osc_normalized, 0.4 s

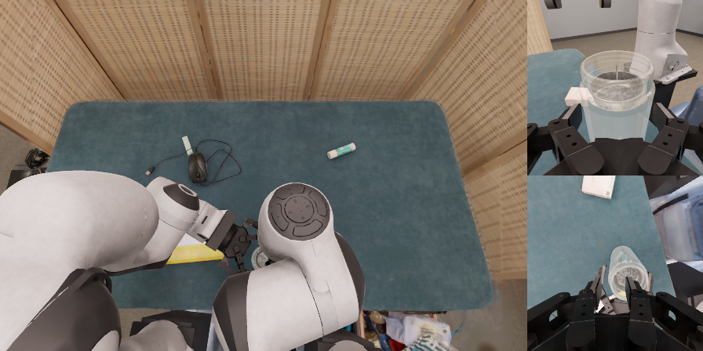R 261 -30 248, 1 3 -100, -97 25 0, 29. L 242 -5 133, -38 -86 -35, -91 41 0, 79. Camera 173 -8 883, 37 3 -93, 10 -100 0

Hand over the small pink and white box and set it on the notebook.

[0.199, -0.383, -0.194, 0.138, 0.000, 0.678, -0.89, 0.029, 0.072, 0.003, 0.000, 0.000, 0.000, -1.00]
